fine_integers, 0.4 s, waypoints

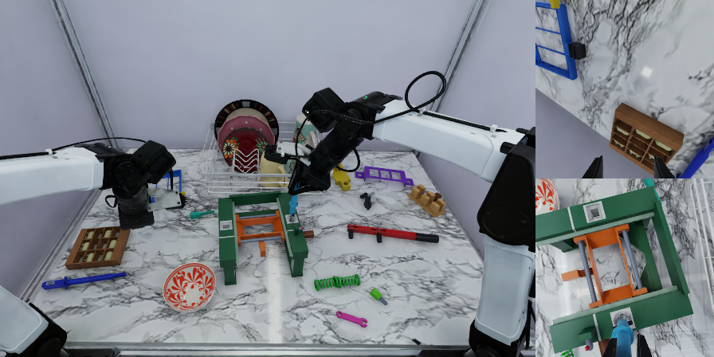R 310 -58 205, 7 52 -85, 99 -13 0, 13. L 295 314 127, 40 28 -87, -83 -29 -48, 38. Camera -186 11 652, 77 -1 -64, 0 -100 2
31022,-5756,20473,-20458,-17871,-5768,1326,29514,31375,12681,-21834,15019,-2427,3779

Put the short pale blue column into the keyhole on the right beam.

31187,-5509,19568,-20613,-18009,-5660,0,24205,37328,9445,-22088,17203,1466,3836
